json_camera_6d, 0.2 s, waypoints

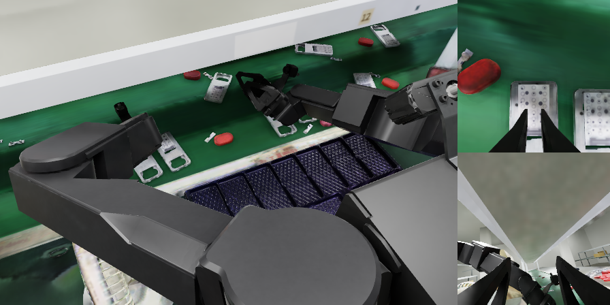R 39 -175 828, -69 -37 -62, -34 -59 73, 51. L -252 -11 928, -30 20 93, 82 -44 36, 14. Camera 747, 0 -64 -77
{"right": {"position": [0.039, -0.175, 0.828], "rotation": [0.638, -0.718, -0.279, -0.345, -0.589, 0.730], "gripper": 0.051}, "left": {"position": [-0.252, -0.011, 0.928], "rotation": [-0.481, -0.876, 0.035, 0.825, -0.438, 0.357], "gripper": 0.014}}

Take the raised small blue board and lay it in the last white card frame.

{"right": {"position": [0.039, -0.175, 0.828], "rotation": [0.637, -0.719, -0.279, -0.346, -0.590, 0.729], "gripper": 0.052}, "left": {"position": [-0.253, -0.008, 0.932], "rotation": [-0.481, -0.876, 0.033, 0.825, -0.439, 0.356], "gripper": 0.014}}
